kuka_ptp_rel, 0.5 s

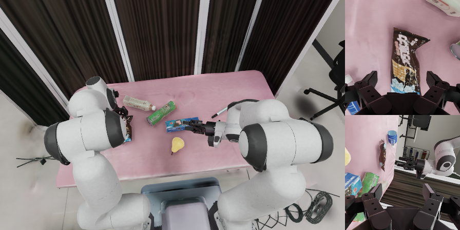R joints 8 -1 -11 -158 101 105 56, 409 -52 210, 32 93 -16, -14 21 97, 70. L joints 2 15 8 -125 -12 137 -25, 542 333 121, -1 -12 -99, 0 -99 12, 85. Camera -140 29 1135, 56 -1 -83, -7 -100 -3

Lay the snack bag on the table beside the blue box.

R: GRIP(70.0)
L: PTP_REL {A1 -0.03, A2 0.57, A3 -0.01, A4 0.11, A5 -0.11, A6 0.39, A7 0.17}
